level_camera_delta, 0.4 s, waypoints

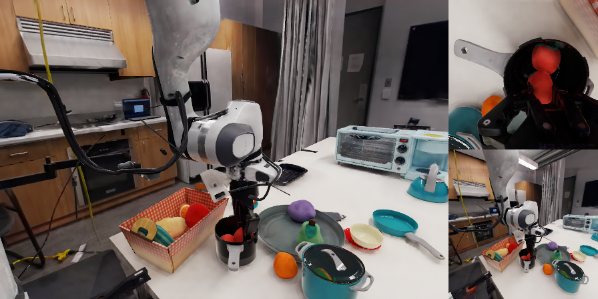R 42 374 512, 0 100 0, -28 0 96, 33. Camera 433, -1 26 96, 100 3 0

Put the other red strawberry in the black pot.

R501501501500500500472
